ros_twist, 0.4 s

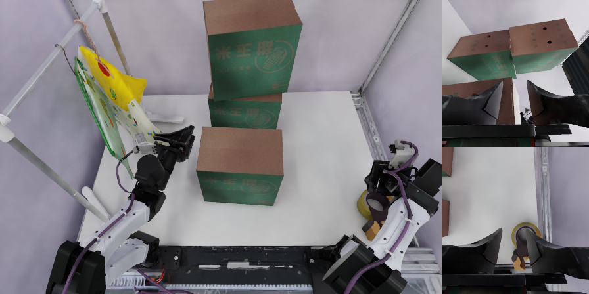R 226 -422 161, 77 -2 -63, -4 -100 -2, 53. L 328 169 268, 97 -24 4, -7 -10 99, 53. Camera -147 24 953, 53 5 -85, 3 -100 -5

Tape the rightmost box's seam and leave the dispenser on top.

right_twist: {linear: {x: -0.084, y: -0.109, z: -0.084}, angular: {x: -0.02, y: 0.13, z: -0.57}}
right_gripper: {position: 0.065}
left_twist: {linear: {x: 0.002, y: 0.002, z: -0.016}, angular: {x: -0.01, y: 0.03, z: 0.02}}
left_gripper: {position: 0.055}
